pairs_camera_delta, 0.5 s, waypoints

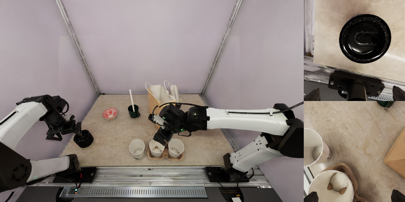R 42 171 550, -48 42 77, 51 -58 63, 94. L -450 195 552, 0 77 64, 95 -19 24, 94. Camera 663, 0 -77 -64

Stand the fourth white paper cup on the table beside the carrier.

R: position x=+197 y=-58 z=+47 rotation rx=-1.4 ry=+24.7 rz=+21.9 grip=+1 | L: position x=+0 y=+0 z=+0 grip=+1
